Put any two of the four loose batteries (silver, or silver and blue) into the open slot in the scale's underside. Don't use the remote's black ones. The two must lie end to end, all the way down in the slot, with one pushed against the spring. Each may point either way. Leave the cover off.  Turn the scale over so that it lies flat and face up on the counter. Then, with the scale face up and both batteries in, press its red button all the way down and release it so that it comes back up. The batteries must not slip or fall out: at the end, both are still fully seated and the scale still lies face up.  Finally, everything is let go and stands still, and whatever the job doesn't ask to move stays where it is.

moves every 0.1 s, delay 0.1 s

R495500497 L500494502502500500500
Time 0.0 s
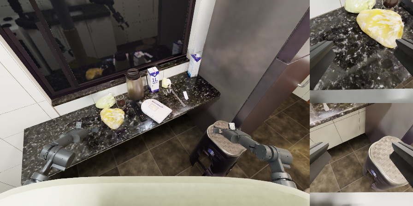C548 R601694374499566575600502499079e604638238 L399691375501566575600500499079e392638239 E500548

R489500493499498500500 L497487505504499500500
R487500491499497500500 L497485506504499500500
R487501491500497499500 L497485506504499501500
R486502491499497499500 L496485506504499501500
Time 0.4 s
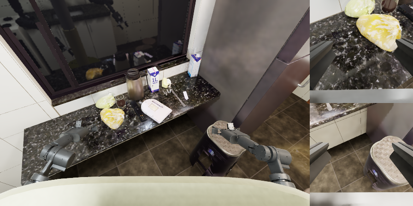C548 R598693373498566575600502501079e603638237 L400687376501563578600500499079e393638238 E500548

R486501491 L496485506504499500500
R487500491500497500500 L497485506504499500500
R488501491 L497486505504500500500
R489501492499498500500 L497487505504500500500
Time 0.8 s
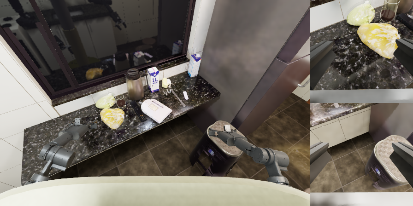C548 R592693370496567574600502504079e601638235 L400682378500559581600500500079e395638238 E500548

R488501492499498499500 L497486506504499500500
R487501491499497499500 L497485506504499500500
R487501490499497500500 L497484506504499501500
R487501491 L496484506504499501500
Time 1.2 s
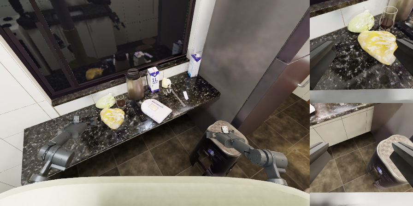C548 R588693367494567574600501507079e599638233 L400677380500555584600500500079e395638237 E500548

R486501491499497499500 L497485506504499500500
R486500491499497499500 L497485505504499500500
R489501492 L497487505504499500500
R490501492500498500500 L497488505503499500500
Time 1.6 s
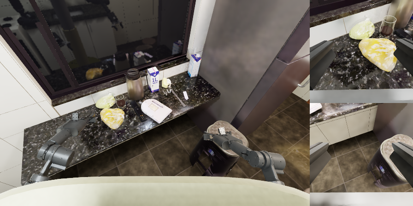C548 R583693365493568573600500510079e598638231 L400671382499550586600500501079e397638237 E500548

R490501493 L497488504503500500500e495500501
R490501493499498500500 L497489504503500501500e494500500
R491501493 L497491504503499501500
R492501494500498500500 L497490504
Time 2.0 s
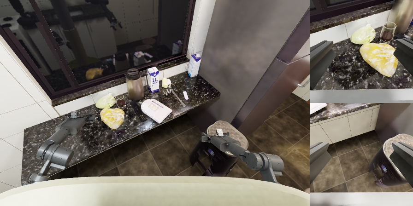C548 R579693363491568572599501512079e597638230 L399667384498547588600500502079e397638237 E500548

R492501494 L497491503502500500500
R494501494499498500500 L497492503
R494501495 L497493503502499500500
R494501496 L497493503
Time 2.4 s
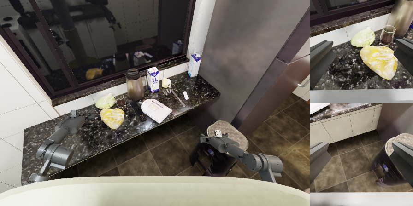C548 R577693361490569572599501513079e596638229 L399664384498545589600500502079e397638237 E500548

R495501496 L498494502502500500500
R495500495500499499500 L497494502
R495501495 L497494502502500501500
R495501496500498500500 L497495502
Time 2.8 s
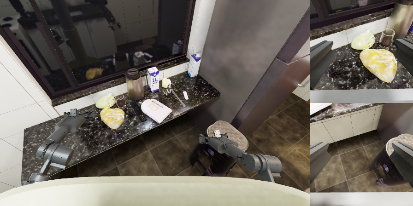C548 R575692360490569572599500514079e595638228 L399662385498544590600500502079e398638238 E500548

R495501496 L497495502502499500500
R496501495 L498494502
R495501495 L498494502e491500501
R495501496 L497494502e490499501
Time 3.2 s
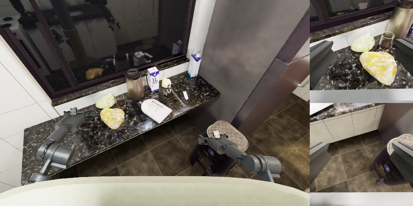C548 R574693359489569572599500515079e595638227 L399661386498542591600499503079e399638238 E500548

R495501496499499500500 L497494502502500501500
R495501496 L497495502
R496501496 L497495502
R497501496 L497497502
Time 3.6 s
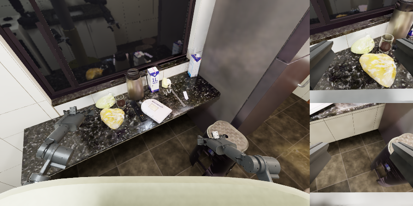C548 R572693359489569571599500516079e594638227 L400659386498541591600500503079e397638238 E500548

R498501497 L498498501
R498501498 L498498501
R499501498 L497498501
R499501497 L497498501
R499501498 L497498501
L498499500
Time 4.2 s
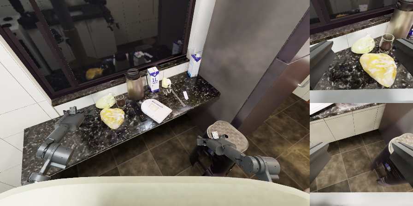C548 R572693358489569571599500516079e594638227 L399659386498541591600500503079e397638238 E500548

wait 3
B505499505
B510497510
B514495514
B517494516
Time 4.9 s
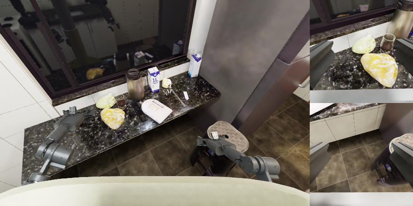C548 R571693359488569571599500516079e594638227 L399659386497541591600500503079e397638238 E500548

B518493517
B518493517
B519493518
B519493518
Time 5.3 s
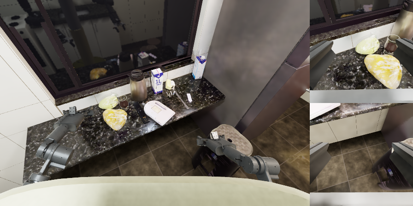C549 R570694355488569571599500517079e593639224 L397660383497541591600500503079e396640234 E500548

B519493518
B519493518
B518493518
B518493518
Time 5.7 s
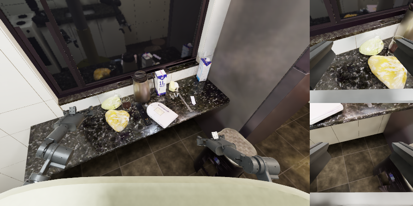C548 R571690360489569571599500515079e592634228 L399656390498541591600500502079e395635242 E500548

B518493518
B518493518
B518493518
B519493518
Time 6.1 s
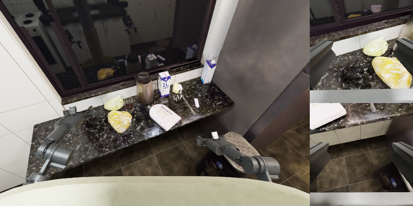C548 R569693358488569571599500516079e591638227 L396659386497541591600500503079e394639237 E500548

B519493518
B519493518
B518493518
B518493518
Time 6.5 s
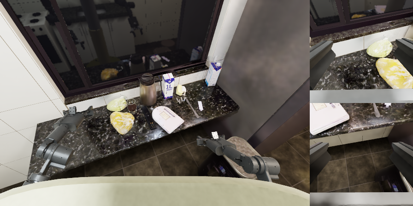C548 R572691360488569571599500517079e595636228 L399657387497541591600500504079e398637238 E500548

B518493518
B518493518
B518493518
B518493518
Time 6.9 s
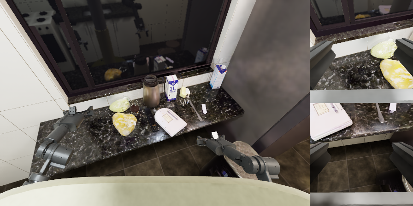C549 R571693358488569571599500517079e594638227 L398659385497541591600500504079e397639237 E500548

B518492517
B518492518
B518492518
B518493518
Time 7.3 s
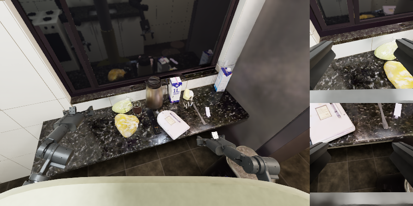C548 R577696359487569571598500518079e602640228 L404662384496541591600500505079e405641236 E500548

B518493518
B519493518
B519493518
B519493517
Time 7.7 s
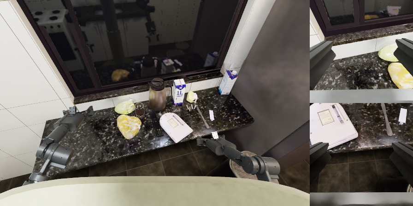C549 R569698357488569571599500516079e592642226 L396664385497541591600500503079e395643237 E500548

B518493518
B518493518
B518493518
B518493518
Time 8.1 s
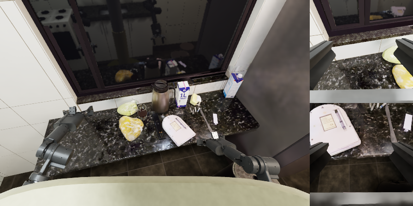C547 R574690363488569571599500517079e598635232 L401656390496541591600500504079e401636241 E500548

B518492518
B518492518
B518492518
B518493518
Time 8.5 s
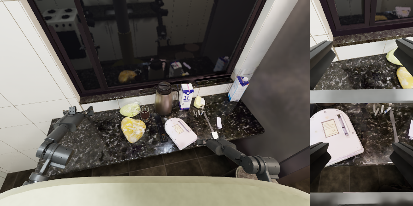C548 R571695362488569571599500516079e594639230 L398661389497541591600500503079e397640241 E500548

B518493518
B518493517
B518493518
B518493518
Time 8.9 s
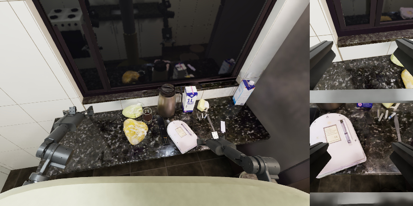C548 R571694359488569571599500517079e594639228 L398660386496541591600500504079e397639238 E500548

B518493518
B518493518
B518493518
B518493518
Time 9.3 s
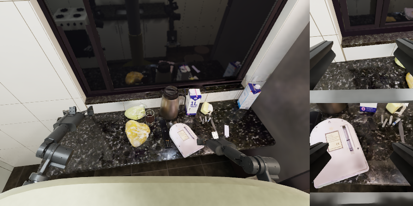C548 R572694360488569571599500517079e595639228 L399660387497541591600500504079e398640238 E500548

B518494518
B518494518
B519494518
B519494518
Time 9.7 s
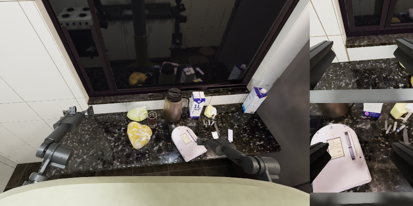C548 R568693359488569571599500516079e591638228 L395659386497541591600500503079e394639238 E500548

B519494517
B519495517
B519495518
B519495518
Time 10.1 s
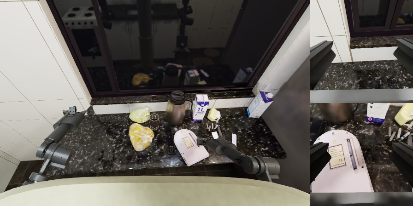C548 R569694359488569571599500516079e591639227 L396660387497541591600500503079e394640238 E500548

B519495518
B519495518
B514496513
B509498508
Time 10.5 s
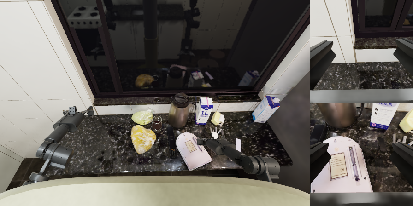C547 R574688363488569571599500516079e596632231 L401654390497541591600500503079e400633242 E500548

B505499504
hold
hold
hold
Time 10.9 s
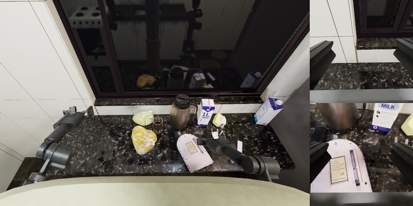C548 R573696356488569571599500517079e596641226 L401662383497541591600500504079e400641235 E500548

hold
R505499503497502500490
R510498507493505501490
R512497509492507501493
R508497506495505501500
R507497506495504501494
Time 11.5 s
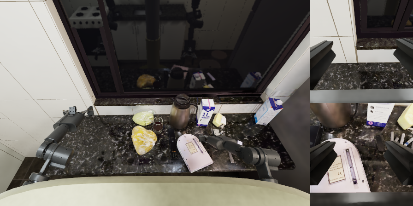C548 R577695358492575565599502510066e592641232 L401662383497541591600500504079e400641235 E500548

R510498507493506501494
R512496510492507501494
R508498506494505500500
R508497507495505500492
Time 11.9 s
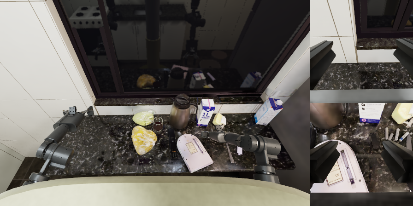C548 R581694361496581558600504502060e588640242 L401662383497541591600500504079e400641235 E500548

R510498507493506501492
R511496509493506501494
R507497507495504501500
R508498506494505501493
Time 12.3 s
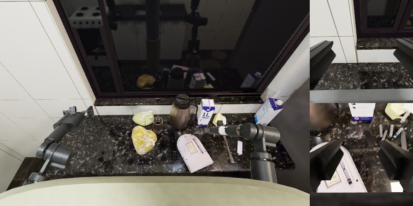C548 R585694363499586551600505493050e585638252 L401662383497541591600500504079e400641235 E500548

R511498507493507501493
R511496509493507501494
R507498506495504500500
R508497506495504500493e504492522
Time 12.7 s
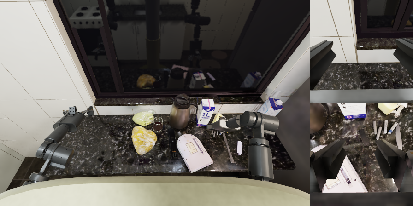C548 R589693366502591542599505484042e584634263 L401662383497541591600500504079e400641235 E500548

R510498506493506501493e505489527
R510496508493506501494
R508497507494505501500
R508497506495504501492
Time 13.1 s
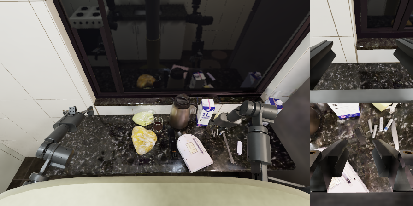C548 R592693368503594533597505476034e585630272 L401662383497541591600500504079e400641235 E500548

R508497506495504500492
R507498505496504500494
R506498505496504500500
R505499504496503501500
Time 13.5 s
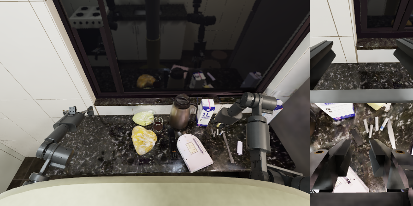C548 R594692370505597526595503470025e585626280 L401662383497541591600500504079e400641235 E500548

R505498504497502501500
R504499502498502500500
R503498502498502500493
R504499502498502500493
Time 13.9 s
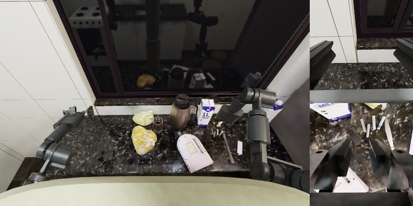C548 R596692371505598521594503467025e586623285 L401662383497541591600500504079e400641235 E500548

R504499503498502500494
R503499503498502500500
R503498503498502500500
R503499502497502500500
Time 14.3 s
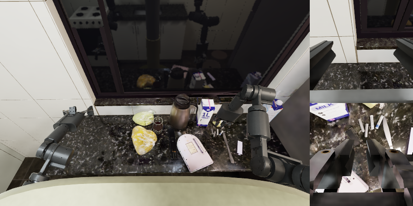C548 R597691372505598518593502464017e586620288 L401662383497541591600500504079e400641235 E500548

R504499502497502501500
R504498503
R503499503498502500500
R503499502498502500500
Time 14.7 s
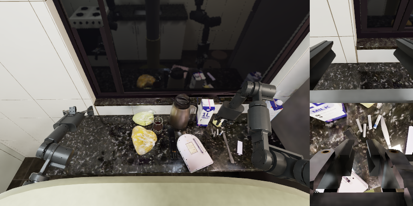C548 R599691373505599514592501461017e588617292 L401662383497541591600500504079e400641235 E500548

R503498503498502500500
R503499502
R502499502
hold
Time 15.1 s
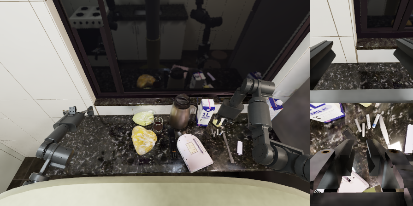C548 R600691374505599512591500459017e588614294 L401662383497541591600500504079e400641235 E500548

hold
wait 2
R500507500e500506501 L500507500e502507499
R500514500e500513501 L500514500e502514499
R500518499e500517501 L500518500e500518499
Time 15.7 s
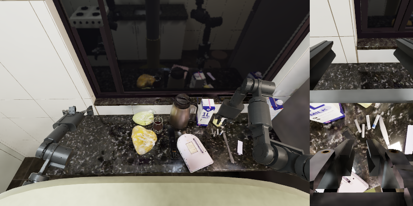C548 R600692374505599512591500459017e588615295 L400662383496540591600500504079e400642235 E500548

R500518500e500517501 L500518500e500518499
R500518500e501517502 L500518500e500519499
R500517500e501517501 L501518500e500519499
R500518500e500517502 L500518500e500519499
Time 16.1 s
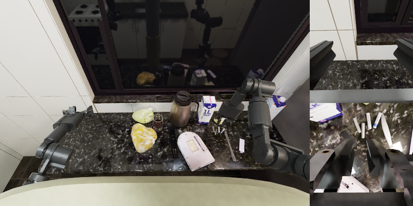C549 R600693376505599512591500460017e588616296 L400664384496540591600500504079e400644236 E500548

R500518500e500517502 L500517500e500519499
R500518500e500517501 L500518500e500519499
R499518500e500517501 L500518500e500518499
R499518500e500517501 L500518500e500518499
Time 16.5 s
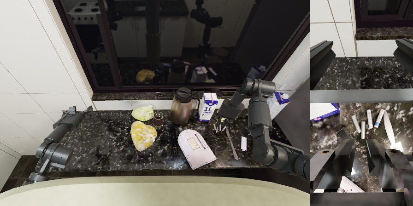C548 R603694372505599512591500459017e591616293 L403664382497540591600500503079e402644234 E500548

R500518500e501517501 L500518500e500519499
R500518500e501517501 L500518500e500519499
R500518500e500517501 L500518500e500519499
R500518500e500517501 L500518500e500518499
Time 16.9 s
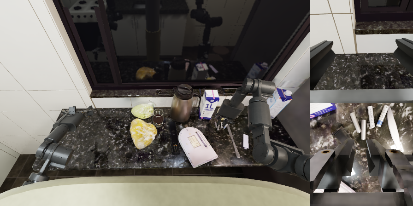C548 R598690379505599512591500459017e586613300 L398661388496540591600500504079e398640239 E500548

R500518500e500517501 L500518500e500518499
R500511500e500511501 L500512500e500513499
R500506500e500505501 L500506500e500507499
R500503500e500503501 L500502500e500504499
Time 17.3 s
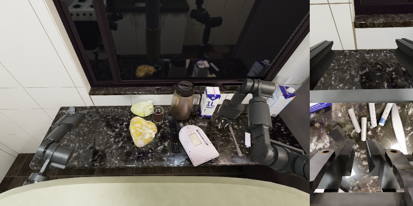C549 R599691373505599512591500459017e587613293 L399661382497541591600500504079e398641234 E500548

R500503500e500504502 L500502500e500505500
R500503500e500504502 L500503500e499506500
R500503500e500504501 L500504500e500505499
R500502500e500503501 L500503500e500504499
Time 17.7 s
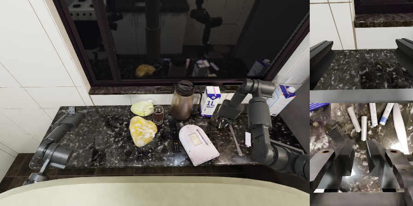C549 R599691372505599512591500459017e587613293 L399661382497540591600500504079e398641234 E500548

R500503500e500503502 L500502500e500505500
R500503500e500504502 L500503500e500506500
R500504499e500503501 L500503500e500505499
R500503500e500503501 L500503500e499504499
